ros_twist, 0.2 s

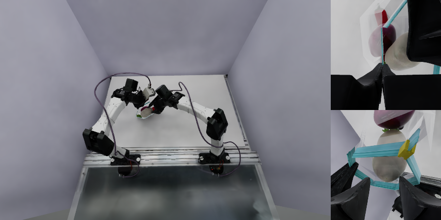R 295 119 196, 30 58 -76, -49 -59 -64, 42. L 322 175 208, 37 -42 -83, -86 -50 -13, 1. Camera -152 13 951, 50 1 -87, -1 -100 -2

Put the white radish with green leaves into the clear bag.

right_twist: {linear: {x: -0.002, y: 0.000, z: -0.007}, angular: {x: 0.01, y: 0.01, z: 0.00}}
right_gripper: {position: 0.042}
left_twist: {linear: {x: 0.000, y: 0.000, z: 0.000}, angular: {x: 0.00, y: 0.00, z: 0.00}}
left_gripper: {position: 0.000}
